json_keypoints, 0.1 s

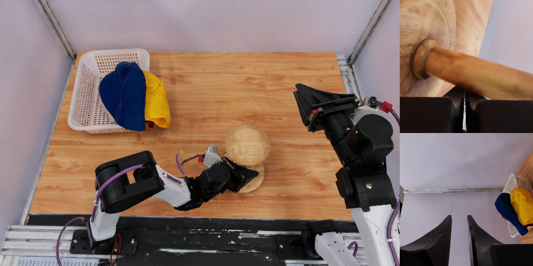R 273 -214 401, 96 26 0, 0 0 -100, 20. L 211 -142 60, 62 -70 -35, 23 -27 94, 0. Camera -161 -6 962, 50 3 -87, 3 -100 -2
{"right": {"points": [157.0, -245.8, 401.2, 272.8, -214.1, 420.8, 272.7, -214.0, 380.9]}, "left": {"points": [136.6, -58.5, 102.9, 213.3, -145.2, 69.7, 208.8, -139.7, 51.0]}}

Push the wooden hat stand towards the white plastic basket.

{"right": {"points": [157.1, -245.7, 401.2, 272.9, -214.2, 420.7, 272.8, -214.0, 381.1]}, "left": {"points": [190.7, -54.2, 102.4, 273.1, -135.0, 68.0, 267.9, -129.7, 49.2]}}
